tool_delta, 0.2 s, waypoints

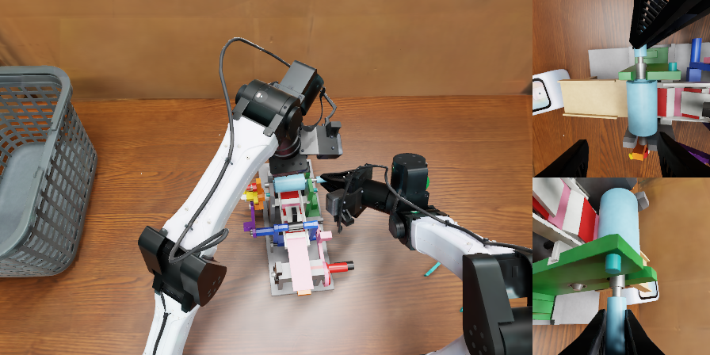R 126 722 387, -78 36 51, -5 -85 53, 13. L 43 630 386, 17 95 26, 11 24 -96, 49. Camera 866, -1 88 48, 100 1 0

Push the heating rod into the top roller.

R512499505500499498487 L500500500500500500499
